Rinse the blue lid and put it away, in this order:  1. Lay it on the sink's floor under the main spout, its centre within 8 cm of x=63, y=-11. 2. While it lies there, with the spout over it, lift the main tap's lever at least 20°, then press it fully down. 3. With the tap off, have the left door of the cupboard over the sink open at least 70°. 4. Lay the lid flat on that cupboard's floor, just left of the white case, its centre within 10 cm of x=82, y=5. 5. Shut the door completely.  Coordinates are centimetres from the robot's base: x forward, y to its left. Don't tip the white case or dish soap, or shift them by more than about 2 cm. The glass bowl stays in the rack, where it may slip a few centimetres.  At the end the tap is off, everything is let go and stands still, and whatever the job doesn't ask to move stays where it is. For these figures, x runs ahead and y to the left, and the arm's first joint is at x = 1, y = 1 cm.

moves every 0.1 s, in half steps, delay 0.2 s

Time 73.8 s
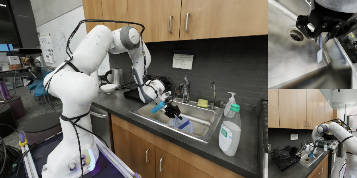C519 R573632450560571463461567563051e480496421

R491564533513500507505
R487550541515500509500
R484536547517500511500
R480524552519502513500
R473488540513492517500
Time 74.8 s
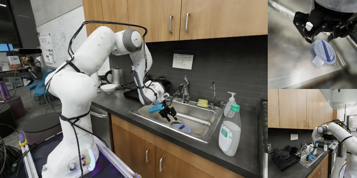C519 R565633463554582480442553563065e482494418

R469480484497492510500
R473500488497496508500
R479508492497498508500
R486506495496498506500
R490502497498500506500
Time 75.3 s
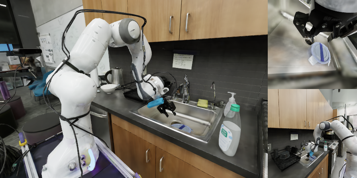C519 R562628461552583482438551559065e480487414

R496498496
R498496496
R500496498
hold
hold
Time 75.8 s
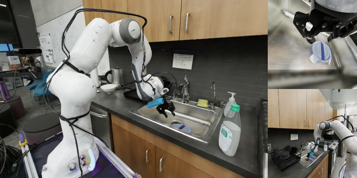C519 R561628461550585482436550559065e481487413

hold
hold
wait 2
R487462517506496504460
R473424534513492507460
R460388551519488511460
